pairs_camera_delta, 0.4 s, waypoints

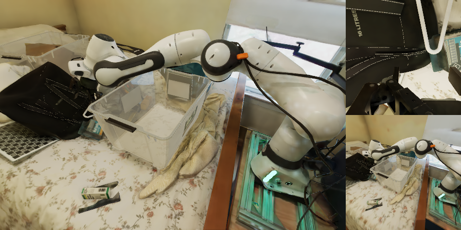R -436 -65 807, -53 66 53, 83 52 17, 72. Camera 679, 7 -78 -62

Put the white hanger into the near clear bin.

position x=-16 y=+62 z=+70 rotation rx=+4.1 ry=+1.0 rz=+3.3 grip=+1
